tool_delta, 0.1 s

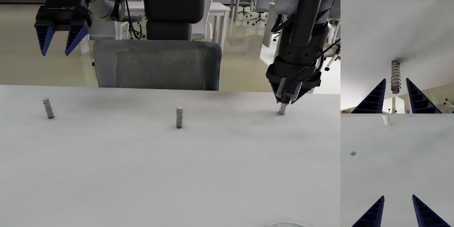R -249 130 490, 2 50 -87, -100 2 -1, 48. L 326 286 568, 16 95 27, -85 -1 52, 36. Camera 332, 0 51 86, 100 0 0

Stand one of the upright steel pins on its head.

R468518496499503500496 L493500478500501499501
